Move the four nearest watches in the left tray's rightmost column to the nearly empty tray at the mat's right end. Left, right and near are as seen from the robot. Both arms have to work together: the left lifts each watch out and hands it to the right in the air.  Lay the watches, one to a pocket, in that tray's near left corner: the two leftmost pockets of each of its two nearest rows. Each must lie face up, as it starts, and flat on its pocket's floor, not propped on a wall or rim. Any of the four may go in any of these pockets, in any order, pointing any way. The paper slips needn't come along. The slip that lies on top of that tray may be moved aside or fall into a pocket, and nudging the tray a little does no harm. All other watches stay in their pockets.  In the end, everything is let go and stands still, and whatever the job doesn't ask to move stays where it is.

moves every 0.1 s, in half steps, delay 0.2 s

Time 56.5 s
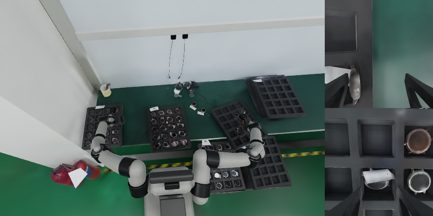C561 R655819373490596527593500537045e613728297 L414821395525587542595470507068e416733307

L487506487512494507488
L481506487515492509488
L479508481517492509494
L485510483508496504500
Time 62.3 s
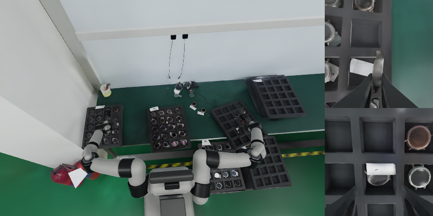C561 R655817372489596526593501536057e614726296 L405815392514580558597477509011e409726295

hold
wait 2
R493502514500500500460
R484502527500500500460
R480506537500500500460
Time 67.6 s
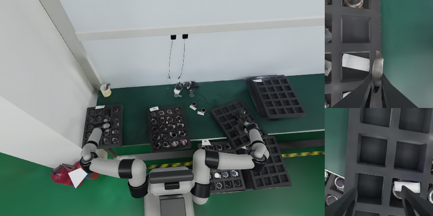C561 R639813372481593531587501550057e614717291 L409810390521582553596473504011e409723294

R434476504512484503500 L534476498496510494490
R434478504512484505500 L534476498496510494490
R434480502510482505500 L534478498496510494490
R434480502510482505500 L534478498494510494490
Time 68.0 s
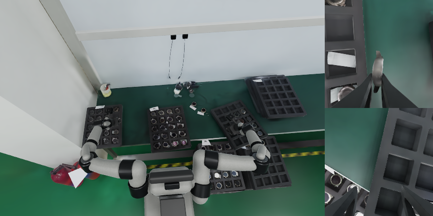C561 R625809373475590535579499561057e613712287 L415805389528583548595469499011e409720294

R430482504510482505500 L538480498495510492490
R432484502510482503500 L540482501497510492490
R432486502512482503500 L546484501497512492490
R432486502512482503500 L548484501497512492490
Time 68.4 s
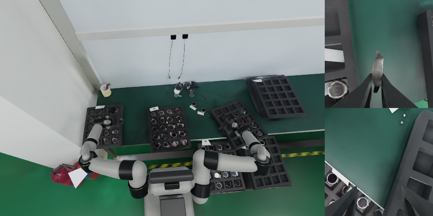C561 R610806374466586537571498570057e613709286 L420802386534584542593465496011e409719294

R432486502510482503500 L546484501497512492490
R432486504510482503500 L546486501497512492490
R430486504512482503500 L544486499494510494490
R428490501512482505500 L544486501496510494490
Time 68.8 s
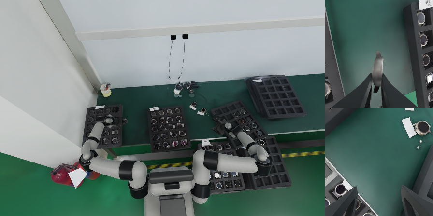C561 R596803374459583539562494578057e613708285 L428800385541584536591459491011e410718295

R426490501510480505500 L546486503497512492490
R426490503510480505500 L548488501497512492490
R422488505512480505500 L546488503496512494490
R422490503512482505500 L542488501496510494490
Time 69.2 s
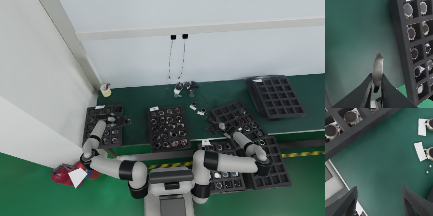C561 R582801375452579539552489585057e613708285 L436799383547583529588454487011e411718297

R422492503510482505500 L544488503497510492490
R424492503510480505500 L544490501497512492490
R424490505512480505500 L544490503497512492490
R422488505512480505500 L542490503496510494490
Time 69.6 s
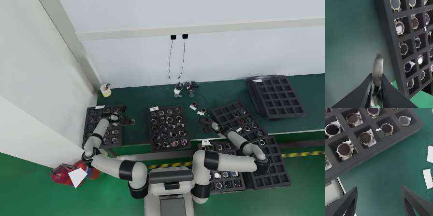C561 R568800375445575538541485590057e613711287 L443798382553582522585450483011e412719299

R420490505512480505500 L542492503496510494490
R422490505512482505500 L542494503497510492490
R424490505512482505500 L542496503497510492490
R424488505512480505500 L542498501496510494490
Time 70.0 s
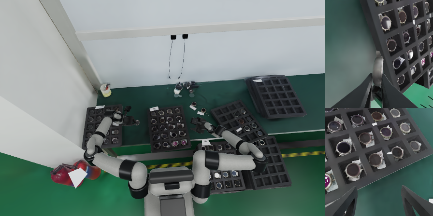C561 R553799376438570535529479593057e613716290 L452797380558580515581445479011e414720302

R423488507512480505500 L542500501496510494490
R421488507512480507500 L542502503496510494490e511524521
R420492505510482507500 L540506503495510492490e511526521
R422494503510482505500 L542512499495510492490
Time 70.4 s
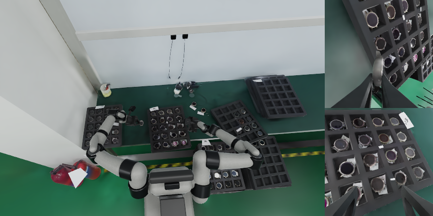C561 R538797377431565532518472594057e612722295 L459797380563578508577441476011e416722305

R424494503510480505500 L538516498496508496490
R424492505510480505500 L530516500
R426494505510480505500 L522514501
R428498505510482503500 L518514501
